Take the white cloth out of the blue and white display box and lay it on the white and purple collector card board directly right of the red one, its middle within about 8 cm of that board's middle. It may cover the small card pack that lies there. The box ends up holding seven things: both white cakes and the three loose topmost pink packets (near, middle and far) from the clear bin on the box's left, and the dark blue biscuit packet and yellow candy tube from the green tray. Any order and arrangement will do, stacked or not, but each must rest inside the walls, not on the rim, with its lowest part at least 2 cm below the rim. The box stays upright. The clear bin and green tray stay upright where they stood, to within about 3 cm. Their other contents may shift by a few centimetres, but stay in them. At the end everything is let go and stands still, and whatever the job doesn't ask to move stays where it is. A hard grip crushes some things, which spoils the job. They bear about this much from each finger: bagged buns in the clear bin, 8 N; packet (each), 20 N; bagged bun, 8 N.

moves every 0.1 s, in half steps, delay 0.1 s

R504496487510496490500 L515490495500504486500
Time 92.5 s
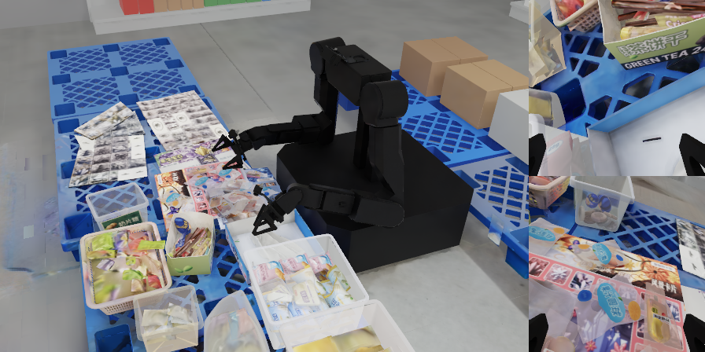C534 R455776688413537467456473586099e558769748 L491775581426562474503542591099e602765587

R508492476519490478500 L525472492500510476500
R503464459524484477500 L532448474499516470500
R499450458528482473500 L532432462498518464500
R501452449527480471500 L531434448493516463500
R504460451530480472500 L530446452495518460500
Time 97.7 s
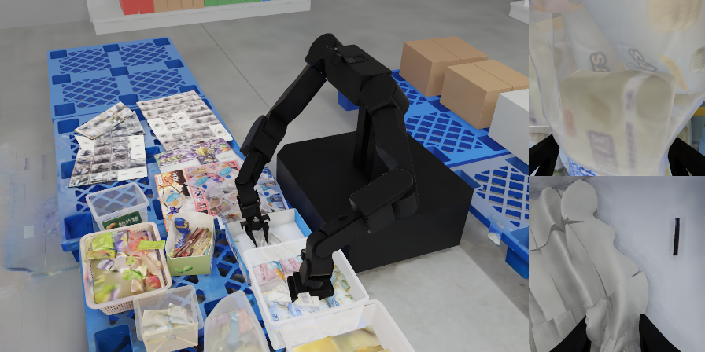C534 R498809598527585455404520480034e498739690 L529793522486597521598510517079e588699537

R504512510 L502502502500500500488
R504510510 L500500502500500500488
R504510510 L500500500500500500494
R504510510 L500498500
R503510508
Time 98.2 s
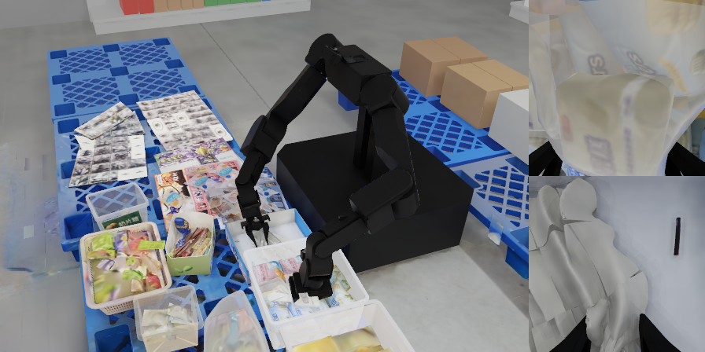C534 R498810599527585455404520480034e498739690 L529793523487597520598510517070e587699537

R503508508
R501508506
R501508506
R501508506
R501508506
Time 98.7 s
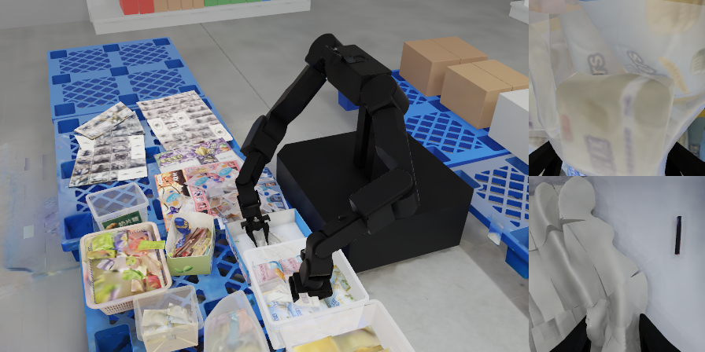C534 R498810599527585455404520480034e498740691 L529793523487597520598510517070e588699537

R501506506
R501506506
R501506506
R501506506
R501506506
R501506506
R501506506
R501506506
R501506506
R501506506
R501482506 L500476500
R501460506 L500450500
R498422500 L495412505
R493384483492500499490 L485382505499502506500
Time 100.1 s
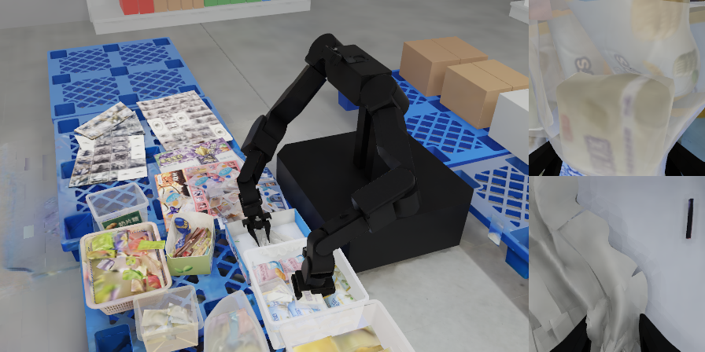C534 R499809603527588460404521482034e497740694 L532790524491597521598505518070e589698536

R489352473484498501490 L477388528498502511500
R489344473484496503490 L479408554499502508500
R467350498485496505490 L484438558501508506500
R452358519483498505490 L485460543499506506500
R449378531487500506490 L495476519
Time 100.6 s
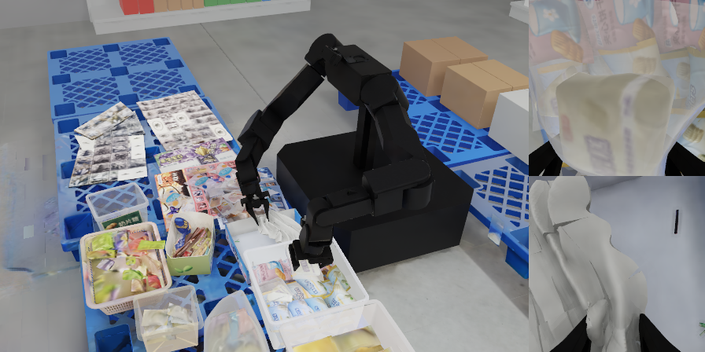C534 R498787608529587461405524482034e493739703 L529769532488597521598509518070e597690535

R457388530487500506490 L501490504
R471402509487498504490 L504496497
R479414498487496504490e466452516 L502496498
R485434484489498506490e470458503 L502494498e500484498
R483450487492496510490 L502494498e500484498
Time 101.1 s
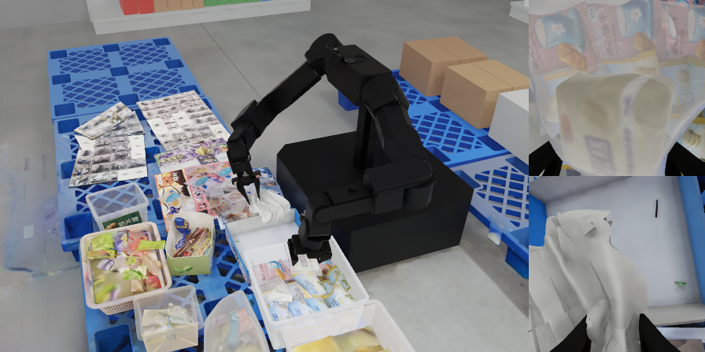C534 R491774617529587459404524483034e488735714 L529768535487597521598509517070e598690535

R497458480490496504490 L501494494
R497462480490498504490 L495494497
R497462480490498504490 L494494501
R497462480492496503490 L496496501
R497468484492498503490
